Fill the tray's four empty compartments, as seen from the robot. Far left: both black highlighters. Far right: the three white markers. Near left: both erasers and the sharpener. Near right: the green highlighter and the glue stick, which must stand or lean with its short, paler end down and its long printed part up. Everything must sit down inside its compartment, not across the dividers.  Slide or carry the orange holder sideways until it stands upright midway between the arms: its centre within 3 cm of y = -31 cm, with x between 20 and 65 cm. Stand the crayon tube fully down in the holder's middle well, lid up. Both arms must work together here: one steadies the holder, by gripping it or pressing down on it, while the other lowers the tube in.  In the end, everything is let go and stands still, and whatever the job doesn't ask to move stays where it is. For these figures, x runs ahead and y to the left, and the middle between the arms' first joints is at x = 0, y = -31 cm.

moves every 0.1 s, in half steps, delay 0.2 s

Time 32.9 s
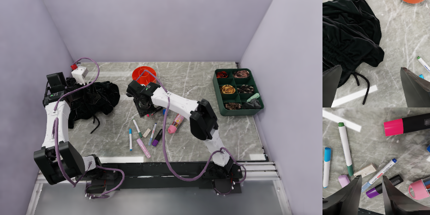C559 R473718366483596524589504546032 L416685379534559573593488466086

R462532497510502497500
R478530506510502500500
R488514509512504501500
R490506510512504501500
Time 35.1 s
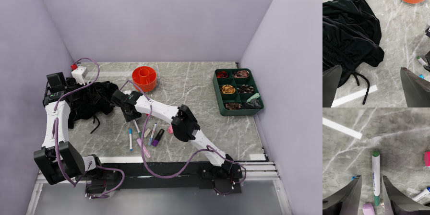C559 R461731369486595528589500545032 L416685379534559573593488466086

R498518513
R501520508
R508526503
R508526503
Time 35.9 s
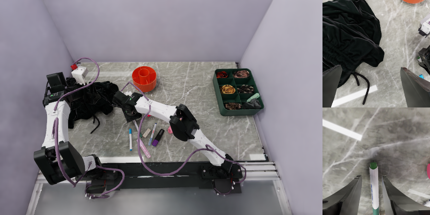C559 R460735371483594530590502544032 L416685379534559573593488466086

R507520498
R505516496
R508516496
R508516496
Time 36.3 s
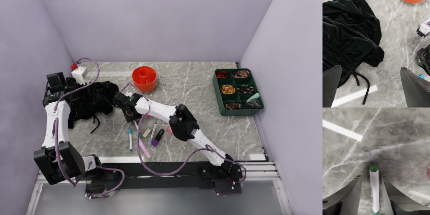C559 R460736371483594530590502544032 L416685379534559573593488466086

R508516496
R508514496
R505512496
R505508496
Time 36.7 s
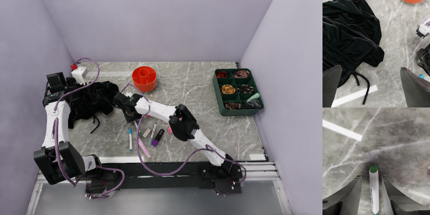C559 R460737371484594530589501545032 L416685379534559573593488466086

hold
hold
R499496502
R498496503
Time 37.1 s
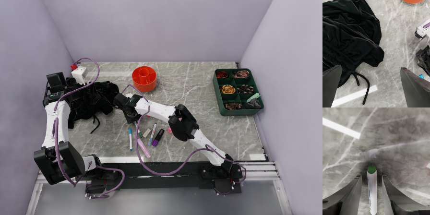C559 R461739370485595528589501546032 L416685379534559573593488466086

R499496504
R500496503
R499496502
R499496502
R499496502
R499496502
R499496502
R499496502
R499496502
R499496502
R497496500
R499496502
R499496502502502501468
R499496502502502501468
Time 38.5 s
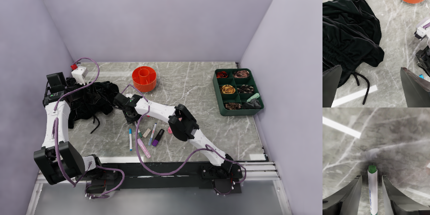C559 R461739370484595528589501546032 L416685379534559573593488466086

R499496502502502501480
R499496502502502501488
R499496502502502501488
R499496502502502501488
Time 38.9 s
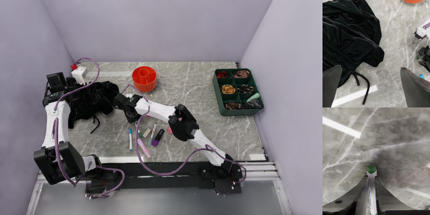C559 R460739370484595528589501546012 L416685379534559573593488466086

R499476502
R500456503
R500422503
R500392503
R504414498
R515454494498500493490
R525502487494500488490
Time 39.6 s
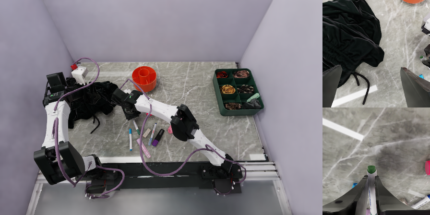C559 R457724372479593531589505546012 L416685379534559573593488466086

R524510488494500488490
R515508494496500492490
R511508496498500493490
R508506496
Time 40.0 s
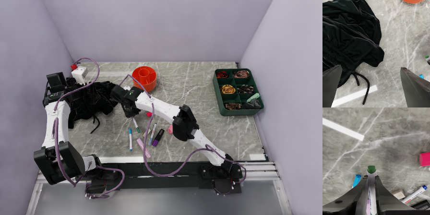C559 R459723371482594529589503546012 L416685379534559573593488466086

R503504500
R500504503
R499504504
hold
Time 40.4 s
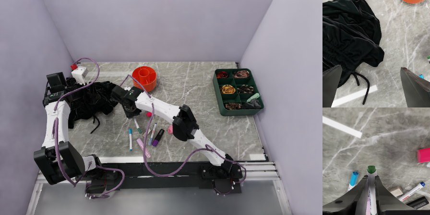C559 R460724370484595528589502546012 L416685379534559573593488466086

hold
hold
R498498503
R497498500
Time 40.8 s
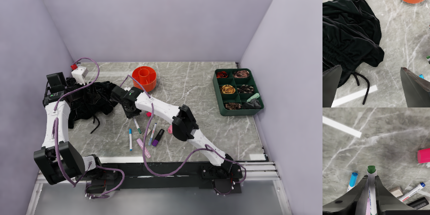C559 R460724370484595528589501545012 L416685379534559573593488466086

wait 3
R529490512505508504490
R559480522508518506490
R603464533513530510490
R623422553523542520490
R629394568533548530490
R630390571537550531490
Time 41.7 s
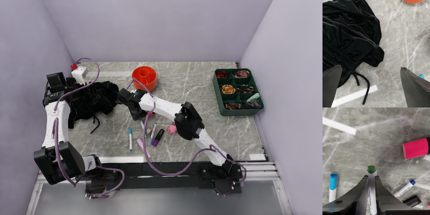C559 R476728372492595529593497537012 L416685379534559573593488466086

R632408565536550525490
R638428560534550518490
R642442555532550514490
R648446552532550511490
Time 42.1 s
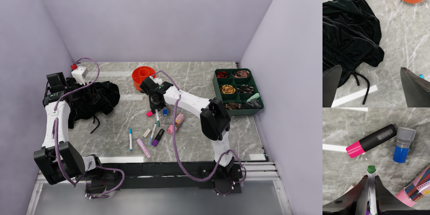C559 R499713384492588546599503511012 L416685379534559573593488466086

R650442554533550510490
R654440555534550508490
R656444553534550505490
R657448549532550504490
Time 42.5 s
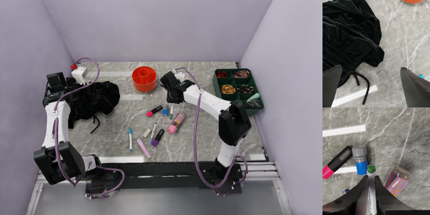C559 R523706393503581558599506487012 L416685379534559573593488466086

R658452547532550501490
R658456547531550499490
R659458545531550496490
R659460545530550493490
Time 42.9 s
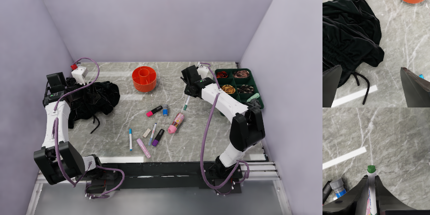C559 R550699402519573565592510462012 L416685379534559573593488466086

R657464544532548491490
R659464543530548490490
R660468544530548487490
R661472547526548485490
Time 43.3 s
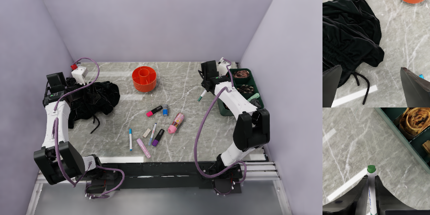C559 R576694410539564566579514440012 L416685379534559573593488466086

R660480551526548482490
R658482557525548481490
R660470561526550479490
R660458564529550479490
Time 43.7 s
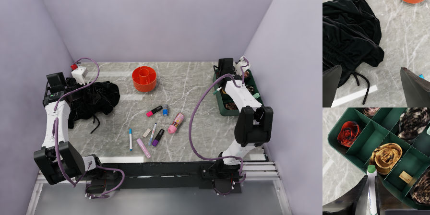C559 R603693416560555558562515423012 L416685379534559573593488466086

R658456560528550476490
R656460553524550475490
R631476542519538479490
R610488533515528484490
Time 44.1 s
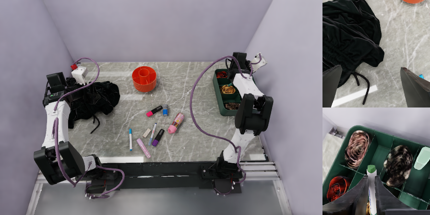C559 R629690425578543545541518411012 L416685379534559573593488466086

R571510519510514490490
R542524517508506493490
R518536513506502495490
R503548510506500495490
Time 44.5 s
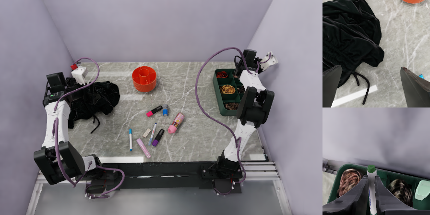C559 R644693428585537536531520407012 L416685379534559573593488466086

R498562503
R495576496
R492574497
R491568496
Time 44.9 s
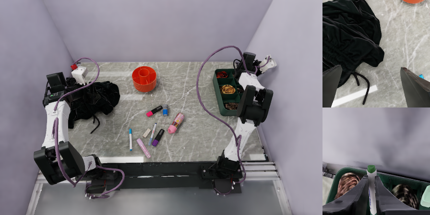C559 R645700429586535537531522407012 L416685379534559573593488466086

R491554496
R490544497
R490538497
R488536496
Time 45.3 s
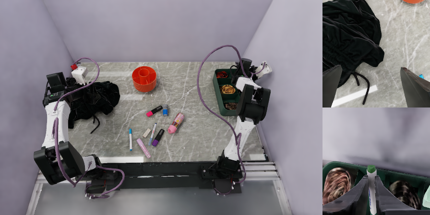C559 R645708429586535537531522407012 L416685379534559573593488466086

R486530495
R486522495
R486516495
R486516495
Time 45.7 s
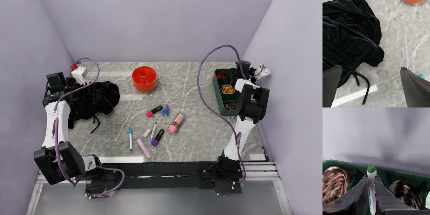C559 R645711429586534537530523407012 L416685379534559573593488466086

R486516495
R488516493
R486514495
R490508497
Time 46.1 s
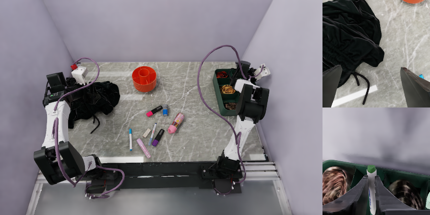C559 R645712428586534537530522407012 L416685379534559573593488466086

R494500501
hold
hold
hold
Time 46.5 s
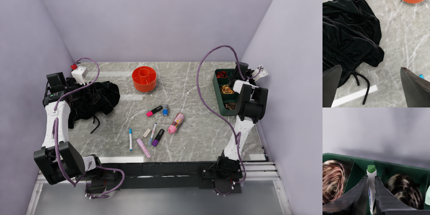C559 R643713428586534537531522408012 L416685379534559573593488466086

hold
R501498498500500500514
R501498498500500500512
R501498498500500500511
hold
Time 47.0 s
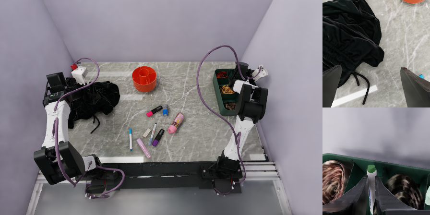C559 R643713428586534537531522408023 L416685379534559573593488466086

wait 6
R486470495499496502500
R473444489498492503500
R426436469495482506500
R381430455494470511500
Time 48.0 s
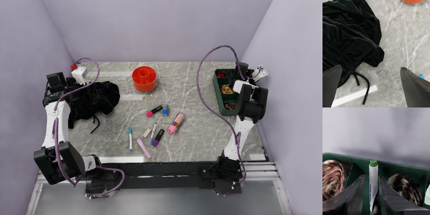C559 R643713427586535537531520407023 L416685379534559573593488466086

R343444446492460514500
R327462447489456517500
R330484443488456519500
R333498436484458521500
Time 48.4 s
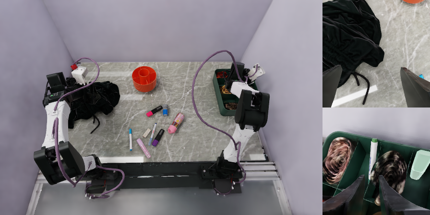C559 R624702419579539548545518412023 L416685379534559573593488466086

R334502431483460519500
R334498431481460518500
R333500429481462518500
R337504424478462516500
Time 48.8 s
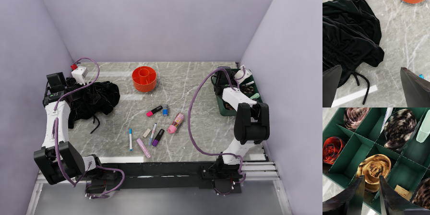C559 R598700411564547561561516423023 L416685379534559573593488466086

R338512419476464515500
R341516415475464513500
R343520413473466512500
R345516413473468512500
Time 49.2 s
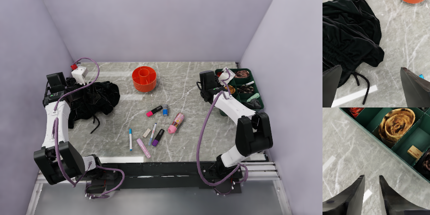C559 R570699401548554569576514437023 L416685379534559573593488466086

R346510418476468512500
R343500426479470511500
R342506427477470510500
R343518426474470508500
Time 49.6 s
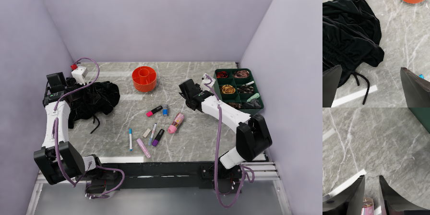C559 R545701389531563571587510452023 L416685379534559573593488466086

R345528423472470504500
R346528421473470502500
R346528421473472502500
R346528421473472502500
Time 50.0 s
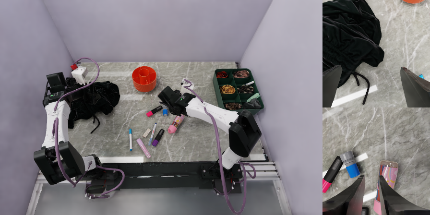C559 R519704378517570570595508469023 L416685379534559573593488466086

R348530422473472499500
R349530421472470497500
R350532419474470495500
R353532416472468494500
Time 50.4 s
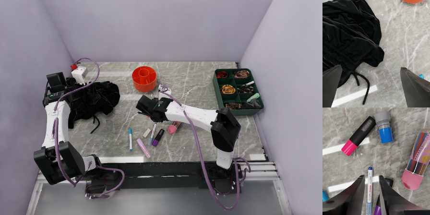C559 R493708368505576565599506486023 L416685379534559573593488466086

R365536420473470492500
R378538425474472491500
R413546436477476487500
R440552447480480487500
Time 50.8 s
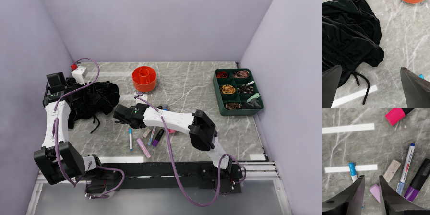C559 R467713358495581558600505501023 L416685379534559573593488466086

R473554459482484487500
R488550473486486489500
R496532479488490493500
R495520484491492496500
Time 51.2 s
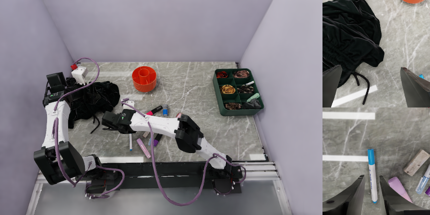C559 R460721352494585552600501509023 L416685379534559573593488466086

R498518486492496497500
R501518486494496495500
R501518486494498495500
R502518487492498494500
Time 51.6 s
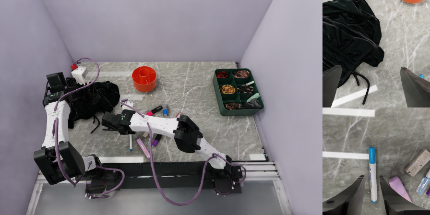C559 R459721352493585551599502512023 L416685379534559573593488466086

R502518487494498495500
R503514490494498495500
R502502491
R501496496
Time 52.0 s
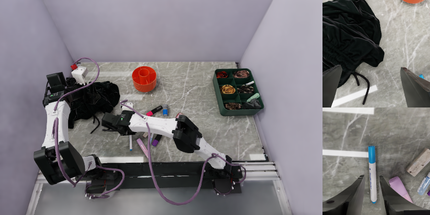C559 R459724351494587549599500512023 L416685379534559573593488466086

R498494499
R496492502
R496492502
R496494502
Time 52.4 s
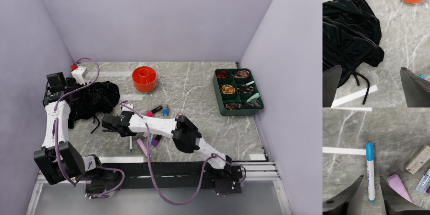C559 R460724350495588548599499513023 L416685379534559573593488466086

R499498502
hold
hold
R497504520502500501515
R493512540502500501515
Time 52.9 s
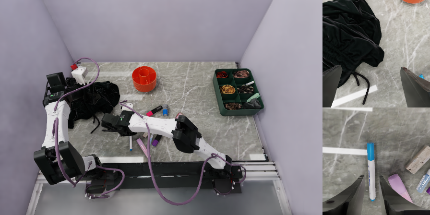C559 R459724350494588548599499513023 L416685379534559573593488466086

R492528547500500503511
R492542547
R498538539
R502540524
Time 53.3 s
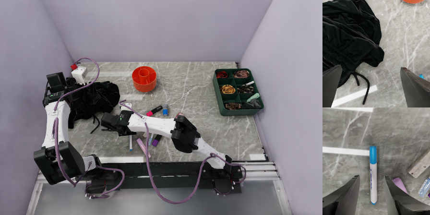C559 R458726353493587548599500514038 L416685379534559573593488466086

R505546514
R506550505
R506542505
R506538505
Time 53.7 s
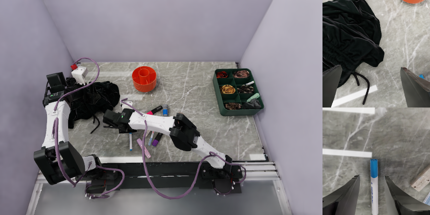C559 R457729356492587549599501514038 L416685379534559573593488466086

R508536503
R509538502
R508540499
R507540498
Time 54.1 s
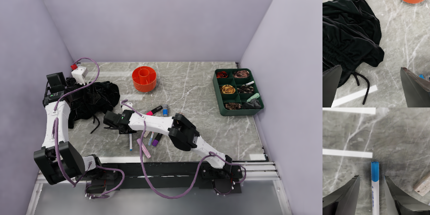C559 R457732356492587549599502514038 L416685379534559573593488466086

R507536498
R510530497
R510526497
R510522497
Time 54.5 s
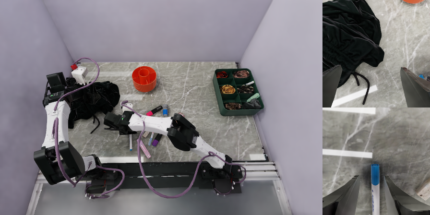C559 R457734356492587549599502514038 L416685379534559573593488466086

R508520499
R510520497
R507518498
R504512498
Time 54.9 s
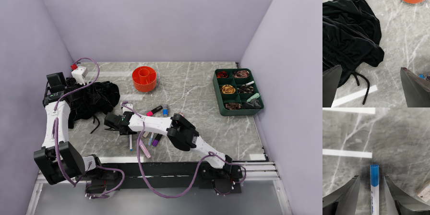C559 R457735356493587548599501514038 L416685379534559573593488466086

R500504500
hold
hold
R502500501502500501462
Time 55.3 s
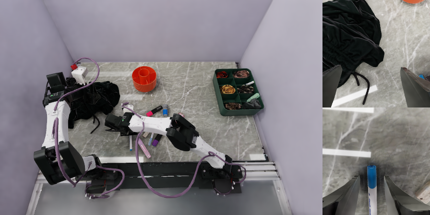C559 R458737356493587548599500514038 L416685379534559573593488466086

R502500501502500501462
R502500501502500501476
R502496501500500500488
R502496501500500500488
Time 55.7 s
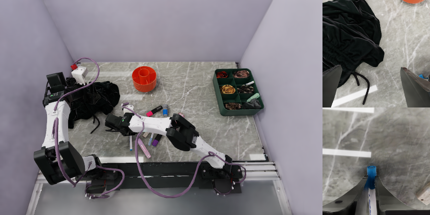C559 R458737356493587548599501514012 L416685379534559573593488466086

R502496501500500500488
R502476501
R502456501
R502422501
R499388502
R495394504
R499422502
R510458497
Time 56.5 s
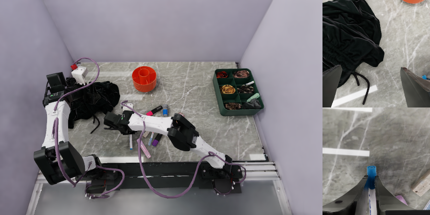C559 R457729356493587548599501514012 L416685379534559573593488466086

R508464499
R500462500
R496462502504502505490
R493462502502502507490
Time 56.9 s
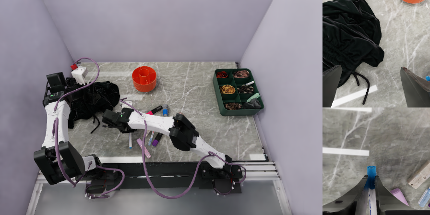C559 R459728355495588547599498514012 L416685379534559573593488466086

R492466504504500508490
R495474504504500505490
R497480500
R499484502
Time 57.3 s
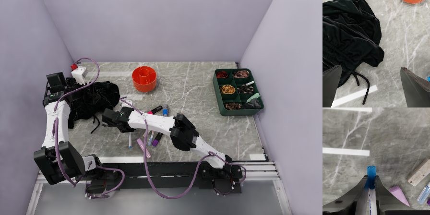C559 R458725356494588548599499513012 L416685379534559573593488466086

R499490502
R499494502
R499496502
hold
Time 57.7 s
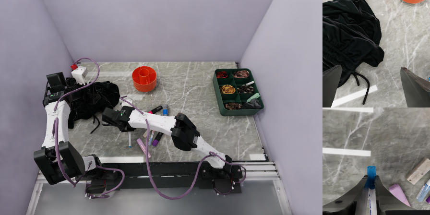C559 R458724356493588548599500513012 L416685379534559573593488466086

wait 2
R529490515504508501490
R560480530509516502490
R605468550516530499490
R636460573520540500490
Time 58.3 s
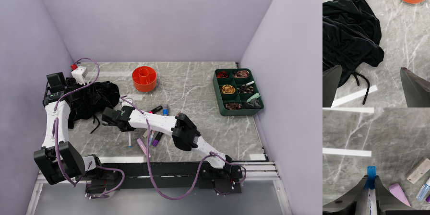C559 R460722355494587549599500513012 L416685379534559573593488466086

R654462592526548499490
R665468597527550498490
R664474592526550495490
R662476588526550492490
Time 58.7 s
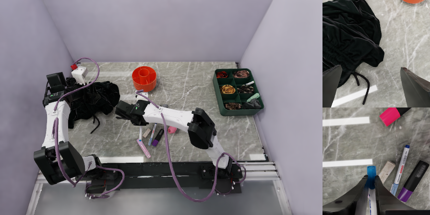C559 R482712366503582557600501493012 L416685379534559573593488466086

R663478583526548489490
R667480581522548487490
R671482579522548484490
R674482579521548483490
